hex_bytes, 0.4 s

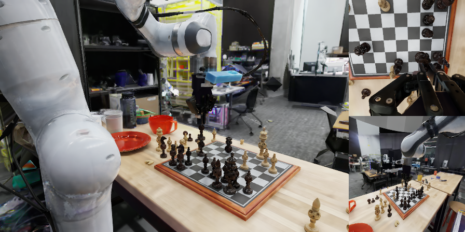R 92 209 727, 0 100 -1, -76 -1 -65, 9. Camera 395, 0 25 97, 100 1 0

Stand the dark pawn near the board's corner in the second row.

8238D1992800800800FE8
